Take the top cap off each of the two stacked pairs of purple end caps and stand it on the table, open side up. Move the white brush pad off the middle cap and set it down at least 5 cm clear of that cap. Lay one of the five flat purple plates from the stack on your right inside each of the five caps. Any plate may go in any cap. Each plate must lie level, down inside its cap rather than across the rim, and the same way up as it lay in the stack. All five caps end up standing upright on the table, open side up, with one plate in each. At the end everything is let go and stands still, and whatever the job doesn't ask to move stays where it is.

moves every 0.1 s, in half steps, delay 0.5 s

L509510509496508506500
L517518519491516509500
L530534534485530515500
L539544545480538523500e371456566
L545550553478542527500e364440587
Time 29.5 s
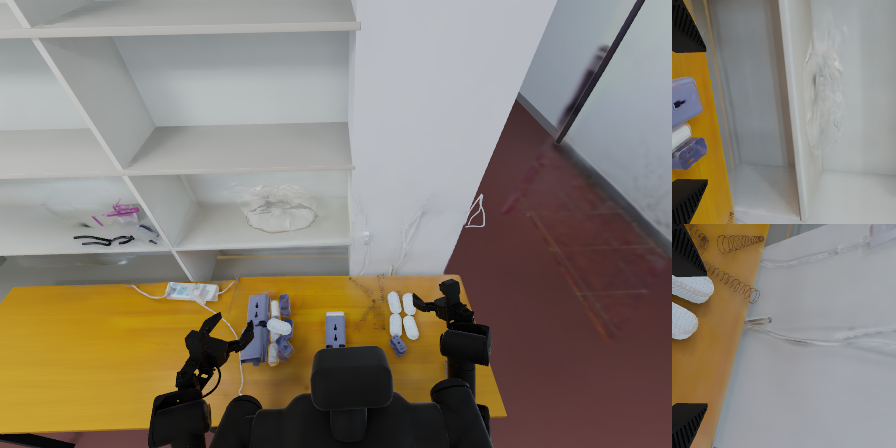C547 R584760403473555579594499533108e586757280 L419736366524529593597499475108e424749234

L549554553476546527500
L547558553474546526500
L547556555474546526500
L547554555476546527500
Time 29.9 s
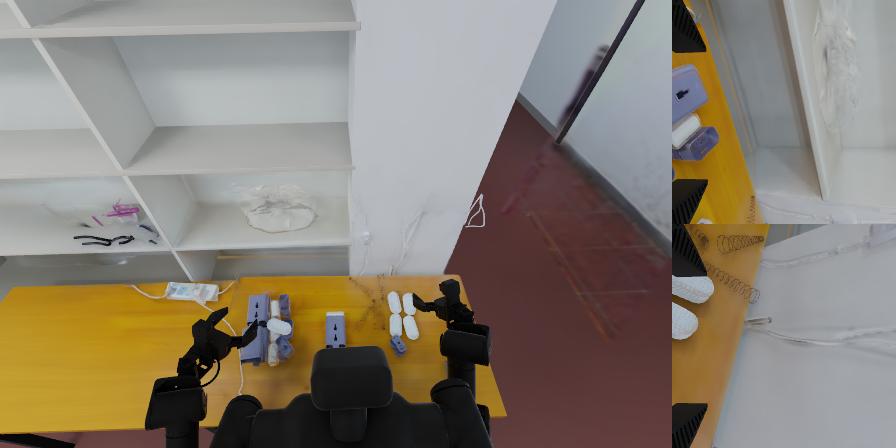C547 R584760403473555579594499533108e586757280 L423739370533537587593504463108e414747238

L541546549480540523500
L522534533485526517500
L522534537485530521500
L533540544478542525500
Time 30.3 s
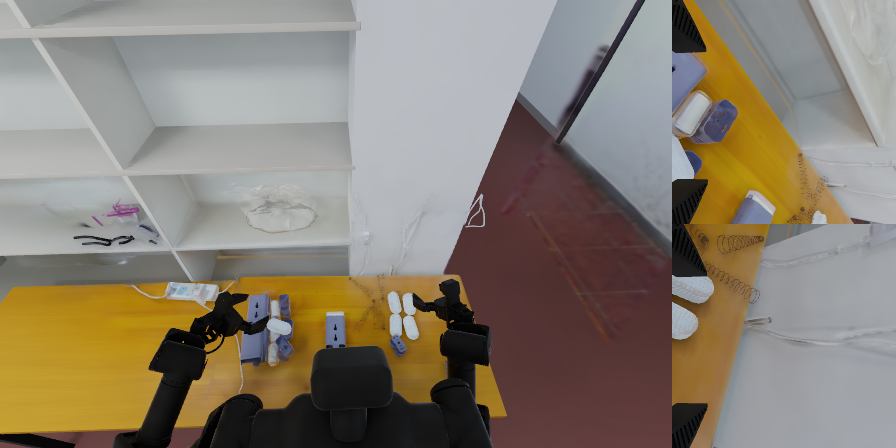C547 R584760403473555579594499533108e586757280 L433750381549558565574512434108e388733259

L541544545478542523500
L535548542483536521500
L522566530489522515500
L515576521493512508500
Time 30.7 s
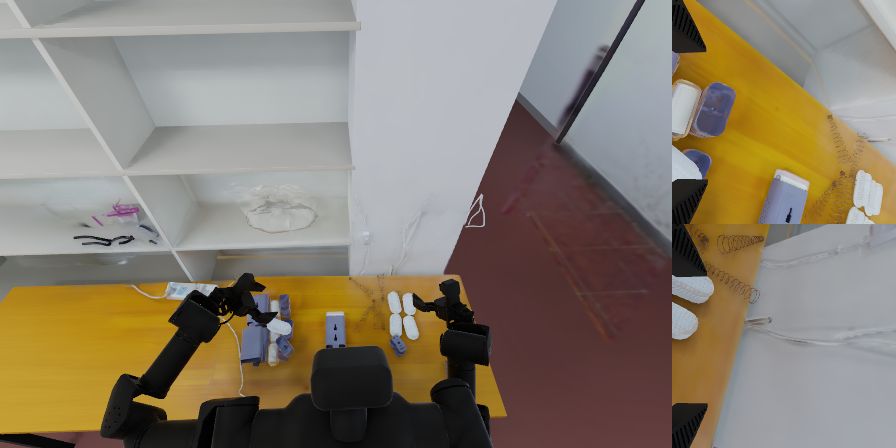C547 R584760403473555579594499533108e586757280 L441761390553576538548511413108e381718288

L504560506494506504500
L500536500
L498516502
L500508500
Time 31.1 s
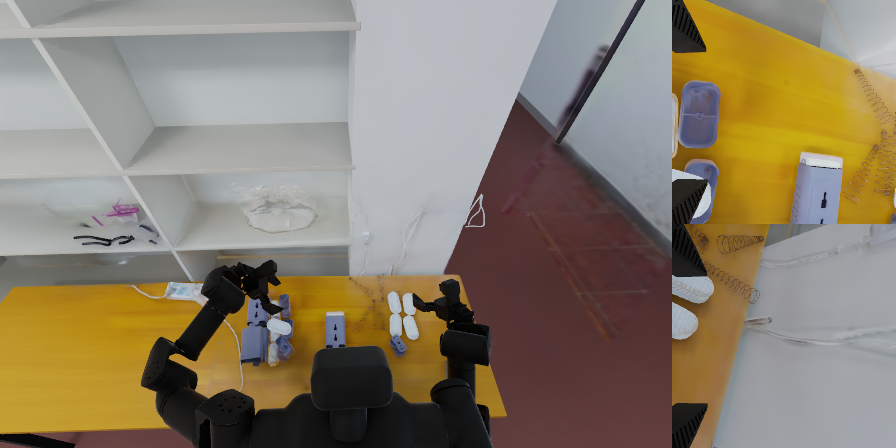C547 R584760403473555579594499533108e586757280 L448771398547587513520504402108e391720310

hold
hold
hold
L497496490496506502500
